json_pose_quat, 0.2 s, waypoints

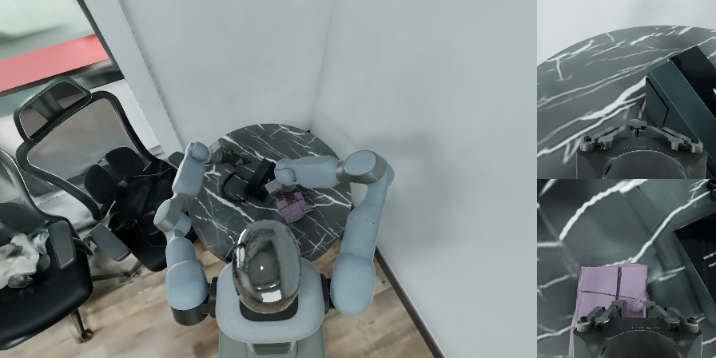R 469 -97 53, 3 -6 -100, 89 45 0, 27. L 685 73 60, 20 -74 -64, -96 -27 1, 0. Camera -113 -6 1377, 47 0 -88, -3 -100 -1
{"right": {"position": [0.469, -0.097, 0.053], "rotation": [0.026, 0.524, 0.851, -0.018], "gripper": 0.027}, "left": {"position": [0.685, 0.073, 0.060], "rotation": [0.258, 0.723, -0.547, 0.336], "gripper": 0.000}}

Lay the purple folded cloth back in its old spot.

{"right": {"position": [0.488, -0.113, 0.101], "rotation": [0.024, 0.569, 0.821, -0.020], "gripper": 0.000}}
